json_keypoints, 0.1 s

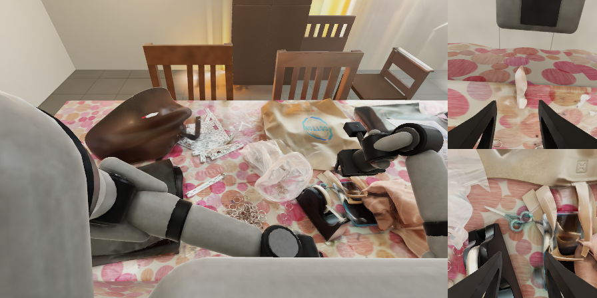R 476 -289 154, 43 3 -90, 7 -100 0, 40. L 206 -100 73, 3 -1 -100, -8 100 -1, 40. Base. Camera 64 61 657, 70 0 -71, 1 -100 0
{"right": {"points": [424.8, -292.5, 262.4, 474.3, -258.7, 154.2, 478.6, -318.5, 154.0]}, "left": {"points": [202.6, -99.6, 193.4, 203.3, -70.5, 73.2, 208.2, -130.1, 73.6]}, "base": [0.0, 0.0, 0.000]}

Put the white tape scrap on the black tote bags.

{"right": {"points": [424.9, -292.5, 262.4, 474.3, -258.4, 154.2, 478.6, -318.7, 154.1]}, "left": {"points": [190.9, -96.0, 172.0, 203.5, -66.4, 53.2, 206.5, -121.2, 52.5]}}
